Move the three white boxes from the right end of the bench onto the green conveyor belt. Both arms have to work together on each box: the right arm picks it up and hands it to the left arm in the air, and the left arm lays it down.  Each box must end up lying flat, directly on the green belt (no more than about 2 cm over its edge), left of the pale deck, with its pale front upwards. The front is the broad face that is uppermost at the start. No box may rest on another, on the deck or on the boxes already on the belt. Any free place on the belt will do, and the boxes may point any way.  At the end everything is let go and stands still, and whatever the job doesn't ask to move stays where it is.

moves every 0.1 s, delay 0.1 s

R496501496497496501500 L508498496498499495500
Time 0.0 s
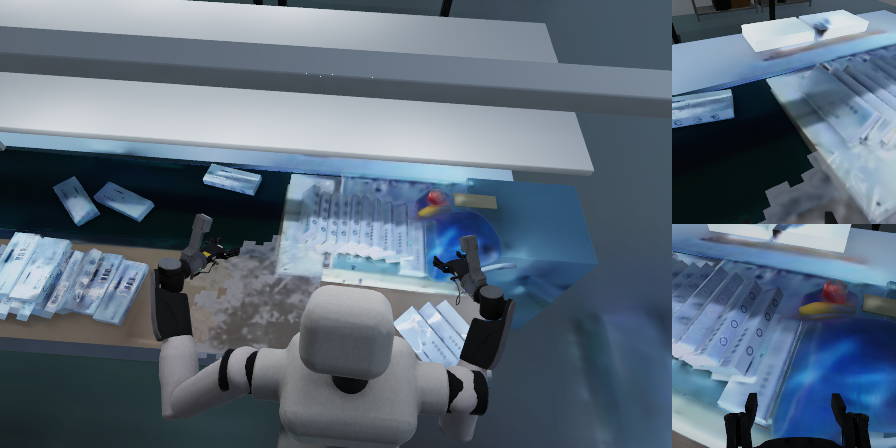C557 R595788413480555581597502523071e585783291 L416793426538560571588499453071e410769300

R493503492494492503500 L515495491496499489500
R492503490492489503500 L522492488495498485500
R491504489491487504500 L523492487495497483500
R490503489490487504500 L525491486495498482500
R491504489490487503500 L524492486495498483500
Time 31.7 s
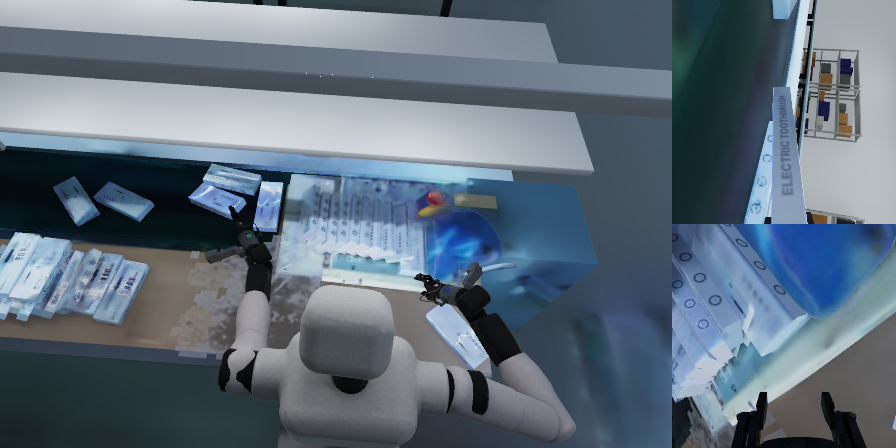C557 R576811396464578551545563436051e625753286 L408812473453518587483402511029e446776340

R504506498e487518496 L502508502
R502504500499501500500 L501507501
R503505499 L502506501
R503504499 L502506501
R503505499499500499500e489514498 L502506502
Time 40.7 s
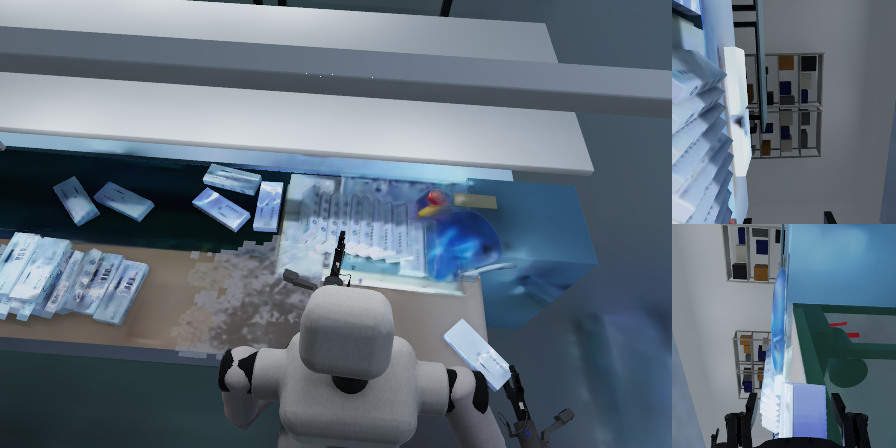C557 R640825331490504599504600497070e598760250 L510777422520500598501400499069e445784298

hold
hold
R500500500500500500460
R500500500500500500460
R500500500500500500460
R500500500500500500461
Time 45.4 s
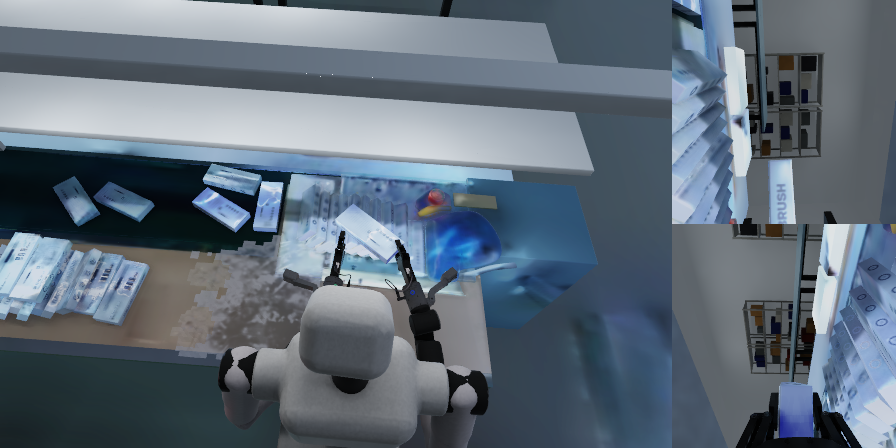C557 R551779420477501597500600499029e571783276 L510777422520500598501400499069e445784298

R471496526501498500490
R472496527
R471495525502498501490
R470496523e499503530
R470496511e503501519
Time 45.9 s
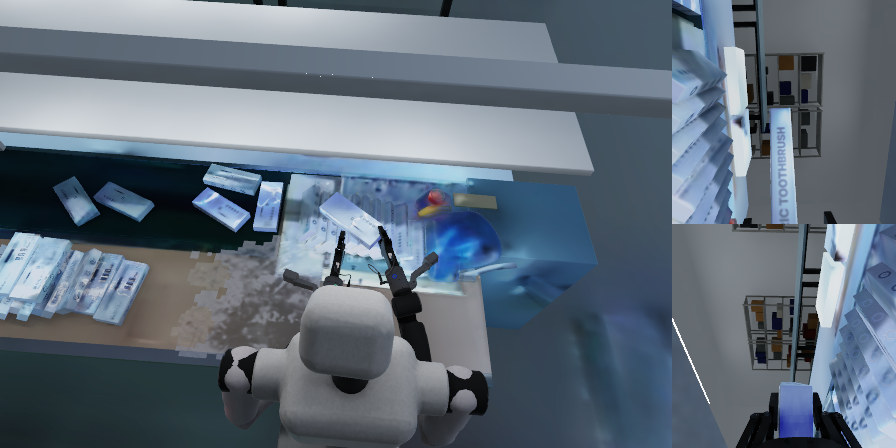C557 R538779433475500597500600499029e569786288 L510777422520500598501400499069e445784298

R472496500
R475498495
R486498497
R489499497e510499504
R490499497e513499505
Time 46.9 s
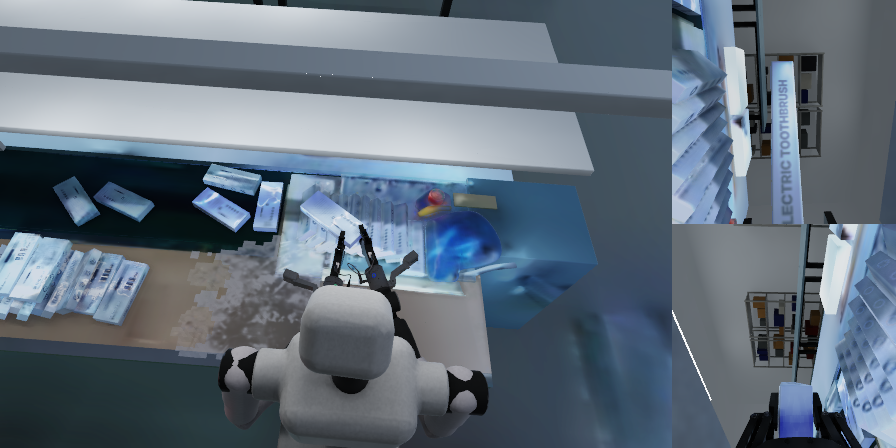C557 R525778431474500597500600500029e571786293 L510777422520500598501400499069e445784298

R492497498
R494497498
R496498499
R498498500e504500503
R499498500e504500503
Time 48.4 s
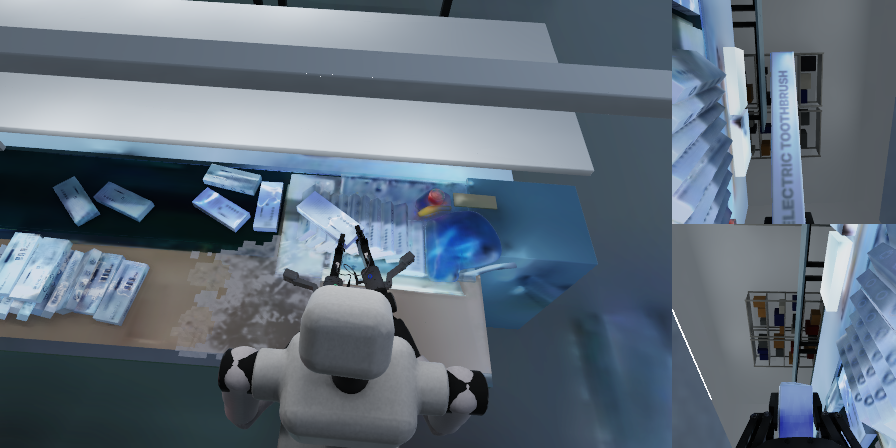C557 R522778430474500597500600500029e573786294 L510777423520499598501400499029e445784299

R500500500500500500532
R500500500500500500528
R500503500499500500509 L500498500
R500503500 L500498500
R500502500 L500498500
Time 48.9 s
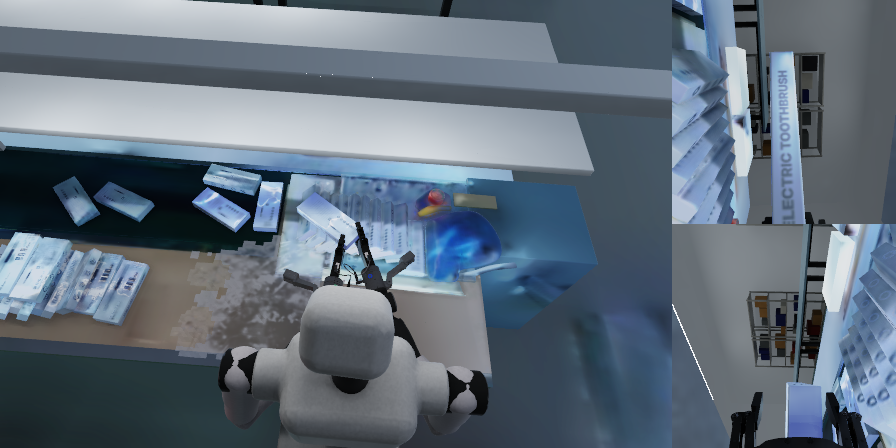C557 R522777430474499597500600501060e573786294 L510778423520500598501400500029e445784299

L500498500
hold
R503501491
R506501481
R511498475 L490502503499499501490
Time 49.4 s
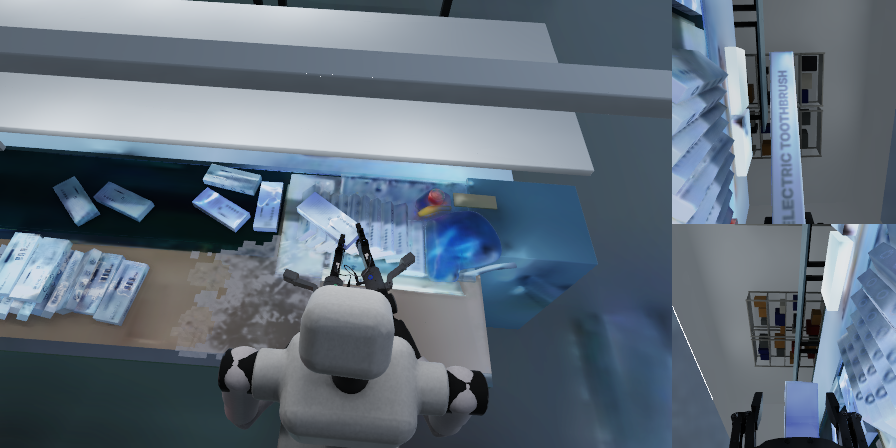C557 R523777428474499597500600500060e574785292 L510778423520500598501400500029e445784298

R514494474 L480504506498498501490
R519487481 L470507508497498502490
R522484488 L467508508497498502490
R524479492 L464507508497497502490
R524479493 L465508508497497502490
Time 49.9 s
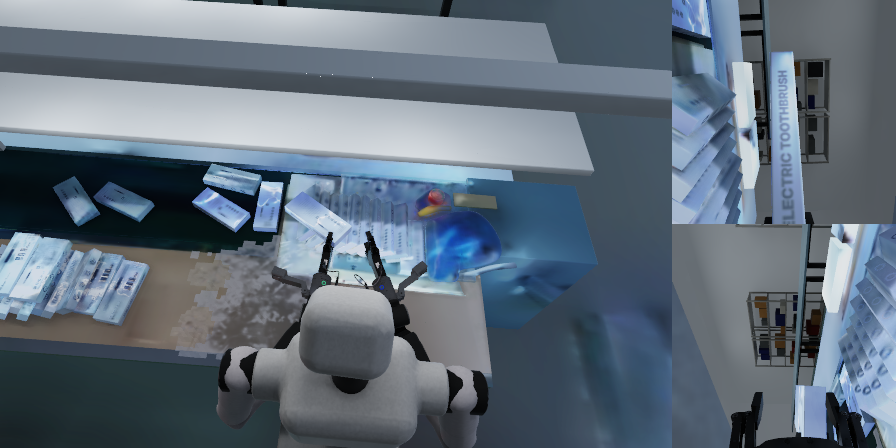C557 R532771419474500597499600500060e581783283 L497780426517504598503400504029e439783298

R514486496 L465508509497497502490
R505495498 L464508509497497503490
L464507509497498503490
L465507508497498502490
L464507508497497502490e492497497
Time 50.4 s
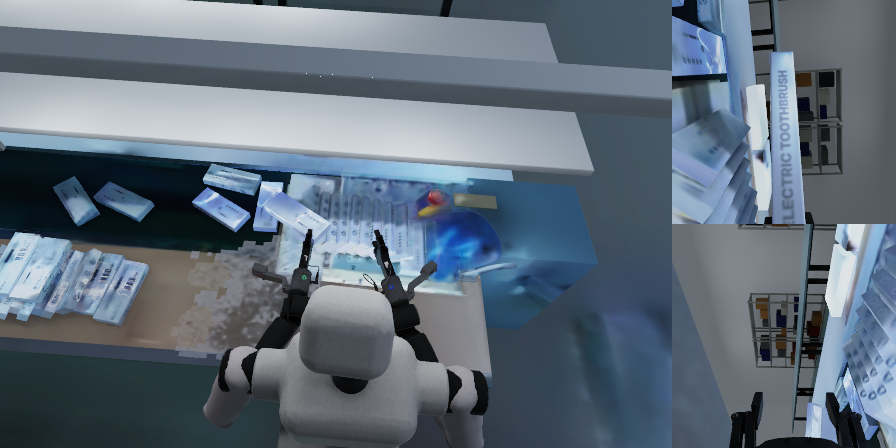C557 R535768417474500597500600500060e584782281 L480784431513510599506401509029e432781298

L465508508496497502490e493497497
L464509509496497502490
L464509509497497502490
L464508509497497502490
L464508509497497502490
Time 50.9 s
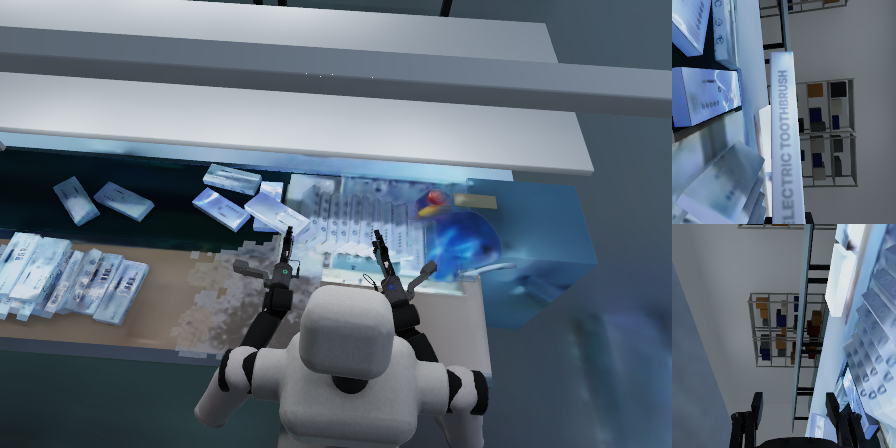C557 R535768417474500597500600500060e584782281 L464787436508515598509401515029e427779298

L463508509497497503490
L463508509496497503490
L464507509496497502490
L464506509497497502490e496498503
L464507509497497502490e496498503
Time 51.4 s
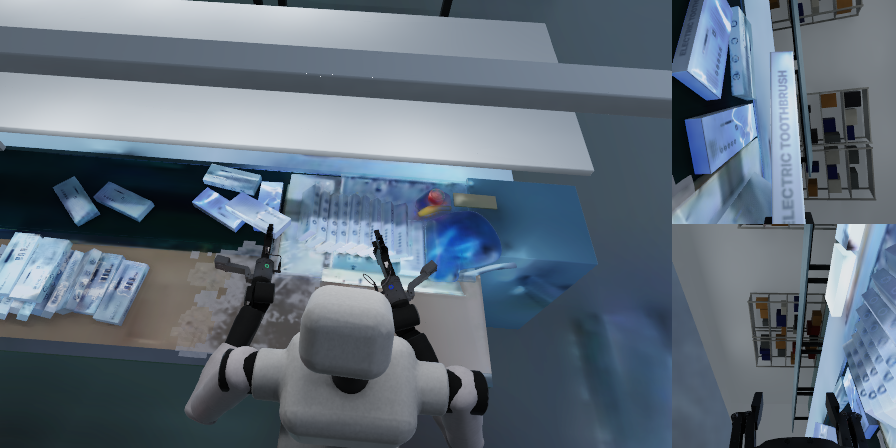C557 R535768417474500597500600500060e584782281 L447791440503521598512403521029e422777300

L463508509497497502490
L464507509497497502490
L463506509497497502490
L464507509497497502490
L463507509497497502490
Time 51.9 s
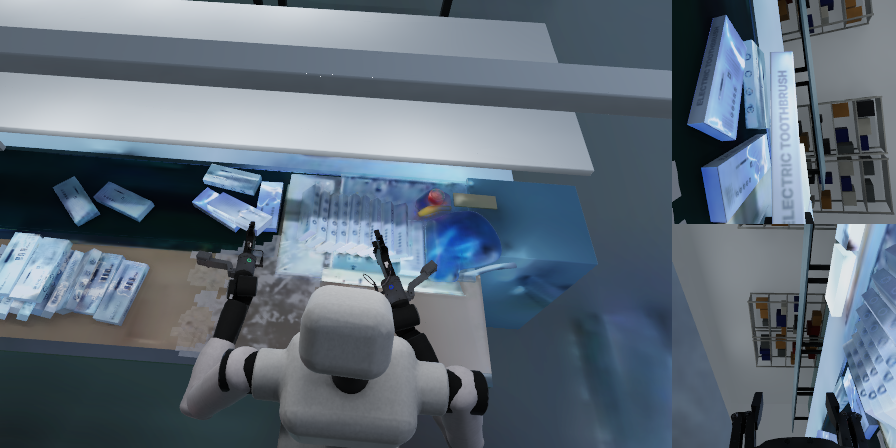C557 R535768417474500597500600500060e584782281 L430795445498526597514404526029e419775303

L463507509497497502490
L462506509497497502490
L463506509497497502490
L463506509497497502490e498498511
L463506509497497502490e499499512
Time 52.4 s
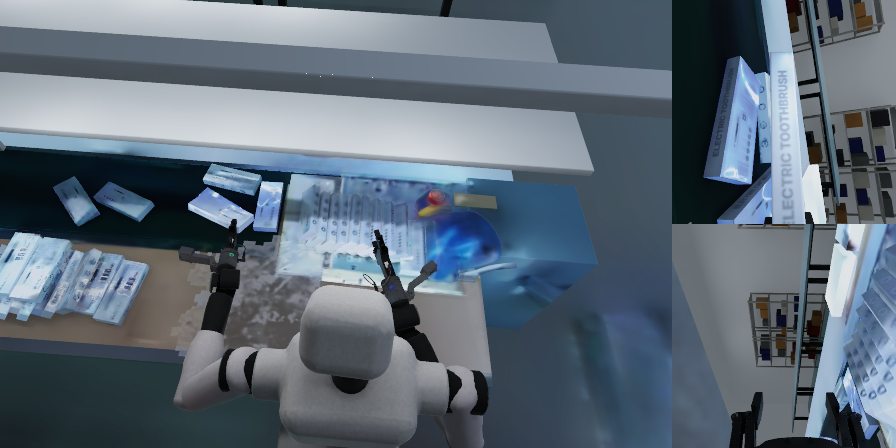C557 R535768417474500597500600500060e584782281 L413799449493531595516407532029e415773307

L463506509497496501490
L464507509496496501490
L463506509497497502490
L463505509497497502490
L463505509497497502490
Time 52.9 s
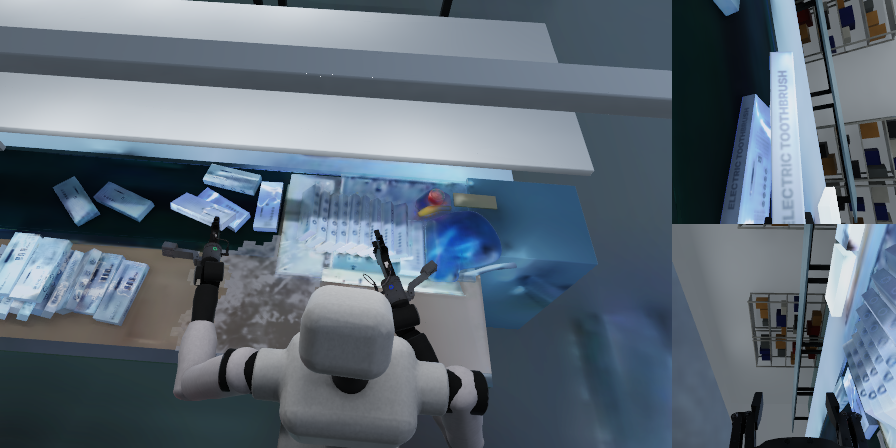C557 R535768417474500597500600500060e584782281 L396802454487536592517409538029e413771314

L464505509497497502490
L464506509497497502490
L465506509497497501490
L464506509497497502490
L465509508497497502490
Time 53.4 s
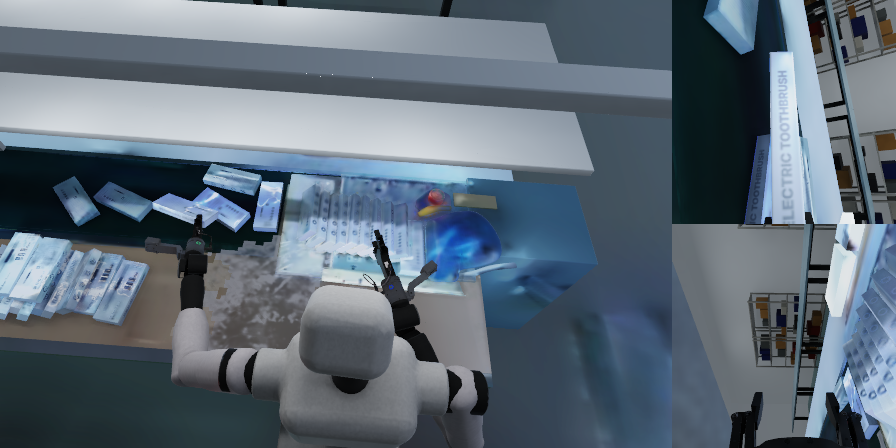C557 R535768417474500597500600500060e584782281 L381806458483540590518411543029e411767322

L469511507498497501490
L480508505
L488511503499499501490
L491515502
L492517501
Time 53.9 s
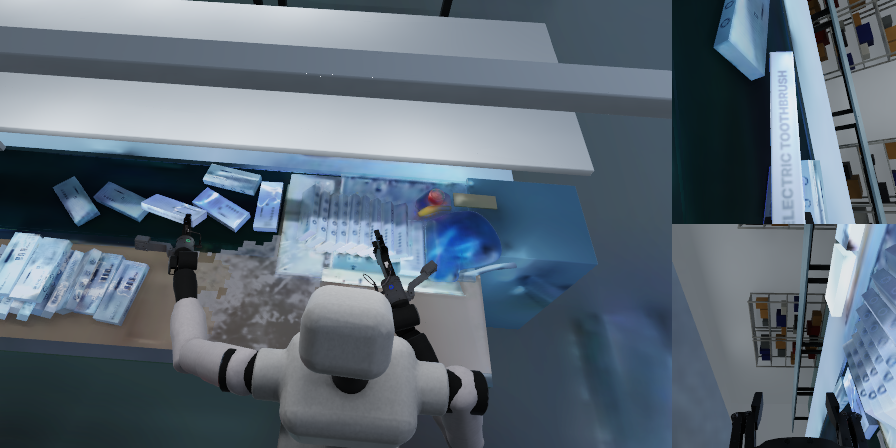C557 R535768417474500597500600500060e584782281 L370811461479541589519413545029e411764329

L496510501
L499508501
L501509501
L501511500
L500509500
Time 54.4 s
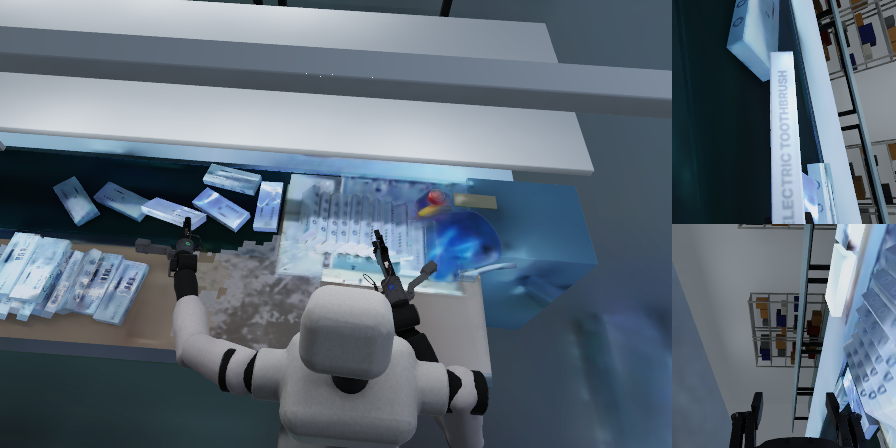C557 R535768417474500597500600500060e584782281 L368817461479542588519413546029e413764333

L500507500
L501507500
L501507500
L500506500
L500504500
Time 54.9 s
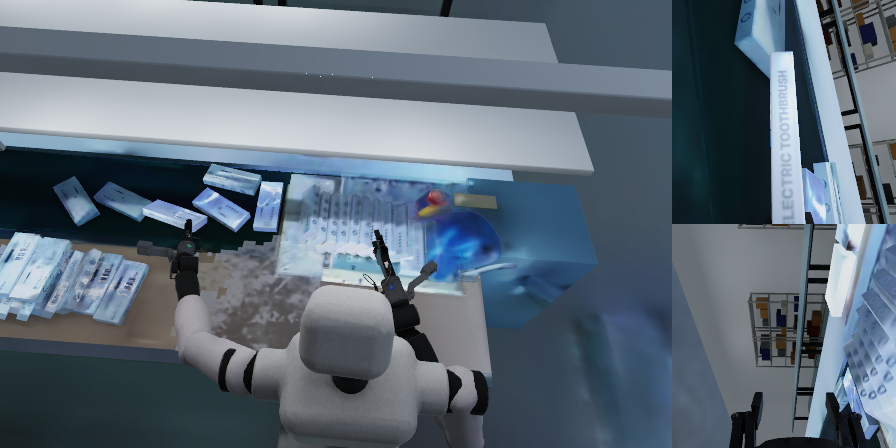C557 R535768417474500597500600500060e584782281 L368819461479542588519413545029e414764334

L501502500
L501502500
L501502500
L501502500
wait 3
L500501499499500500540
L500501498499500500540
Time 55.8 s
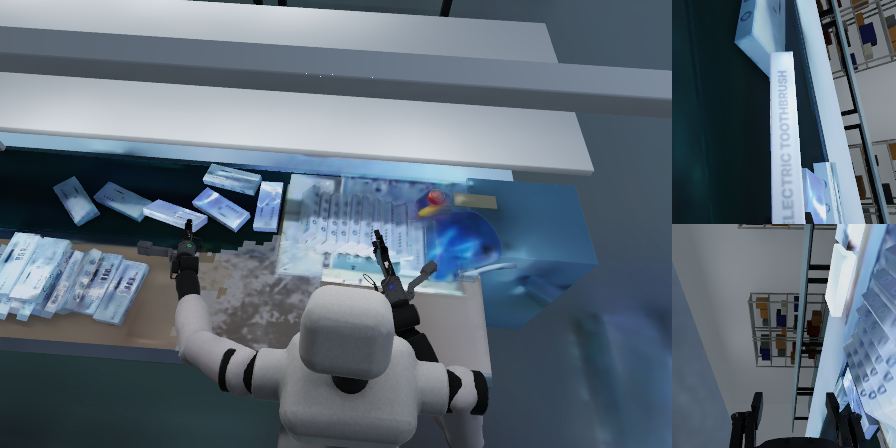C557 R535768417474500597500600500060e584782281 L368820461479542588519413546033e414764334

L500500499500500500537
L499499498500499500517
L502499489
L504499480
L504499474
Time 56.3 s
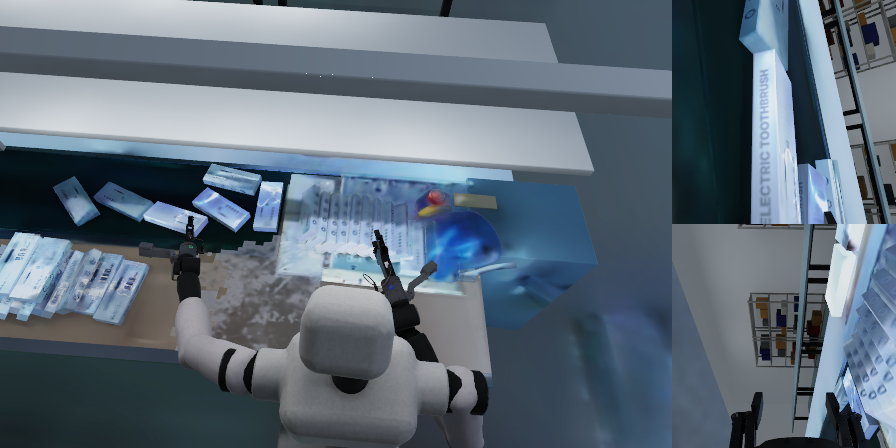C557 R535768417474500597500600500060e584782281 L371820458479542588518413546069e413765328

L504497473
L511480471
L517466467
L520455467
L521456466
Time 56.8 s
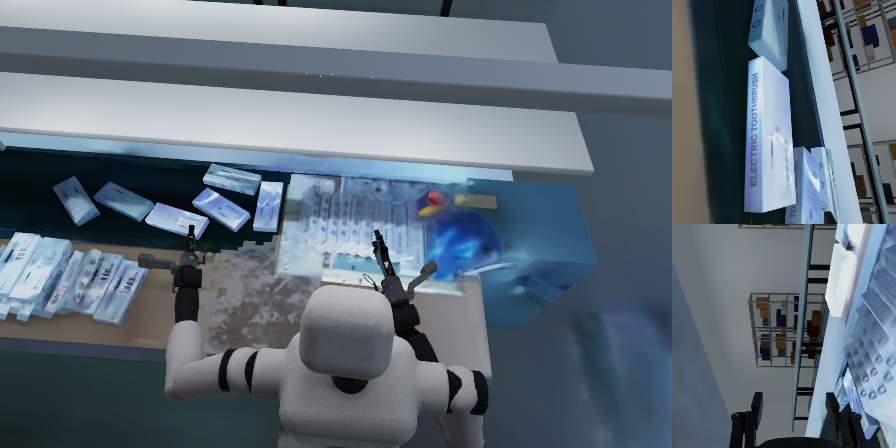C557 R535768417474500597500600500060e584782281 L377809443478543588518413547069e409767311

L512473480e499499474
L503490493e502502491
hold
hold
hold
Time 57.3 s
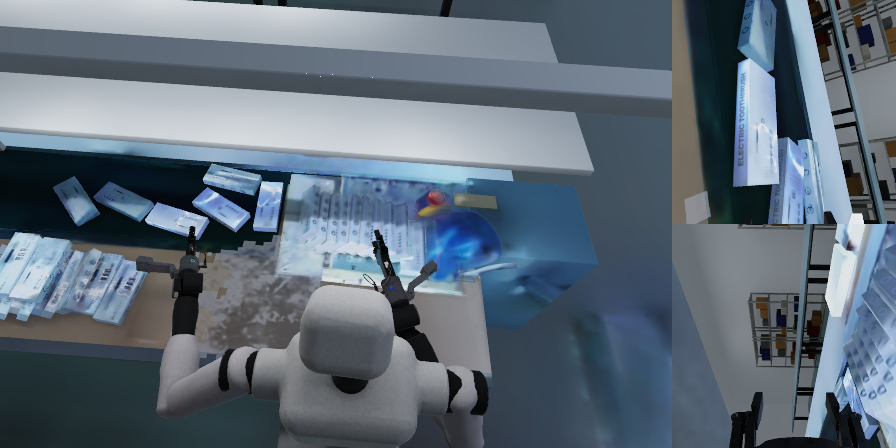C557 R535768417474500597500600500060e584782281 L380802438478542588519413546069e407767302

hold
hold
hold
hold
hold
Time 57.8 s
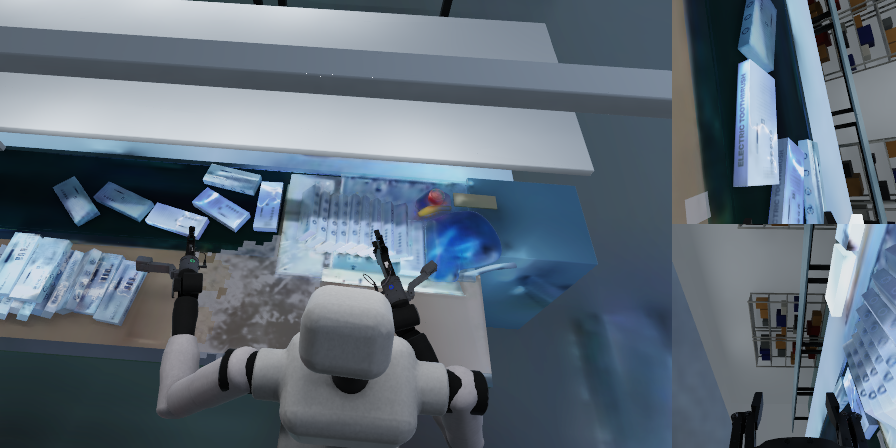C557 R535768417474500597500600500060e584782281 L380802438478542588519413546069e407767302

hold
hold
hold
hold
hold
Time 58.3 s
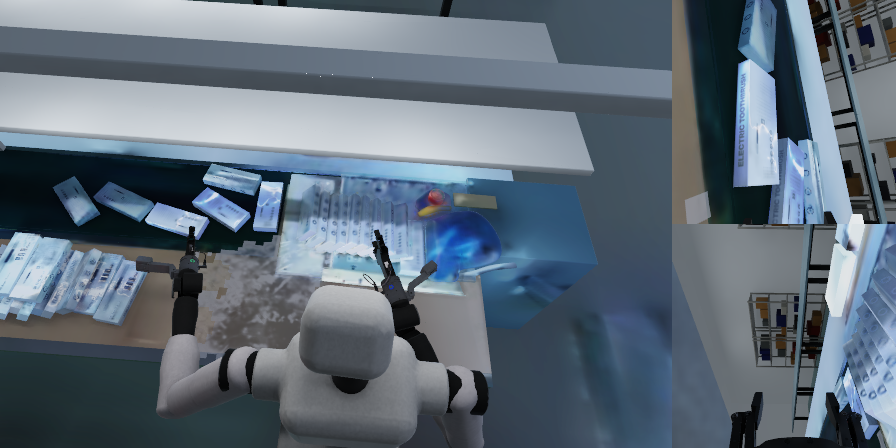C557 R535768417474500597500600500060e584782281 L380802438478542588519413546069e407767302

done
